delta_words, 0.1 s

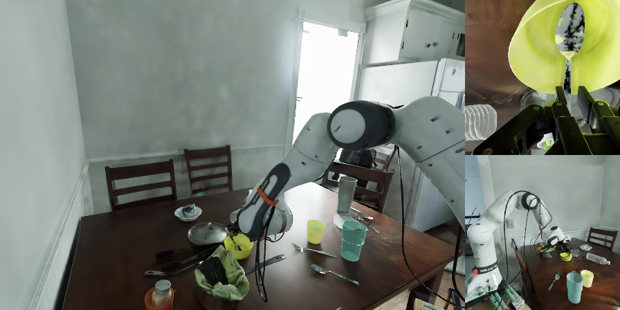R 22 555 872, -36 83 42, -78 -2 -63, 21. Camera 622, 1 24 97, 100 -3 0

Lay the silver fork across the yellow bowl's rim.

R right 32 up 27 near 15 tipnear 2 ccw 2 tipright 3 open 14
